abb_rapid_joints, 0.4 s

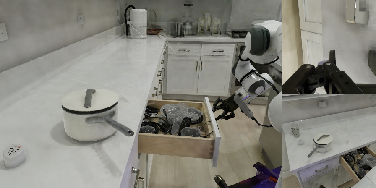R joints -27 50 -11 -93 66 118 -48, 617 -252 -151, 39 61 -69, 38 57 73, 45. Camera -272 630 449, 84 -40 -37, -43 -90 0
MoveAbsJ [-27.2,49.9,-10.6,-92.9,66.4,117.6,-48.2], vmax, fine, tool0;
g_MoveTo 45.0;

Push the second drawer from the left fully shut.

MoveAbsJ [-17.9,52.2,-5.1,-88.5,71.0,127.0,-41.0], vmax, fine, tool0;
g_MoveTo 45.3;
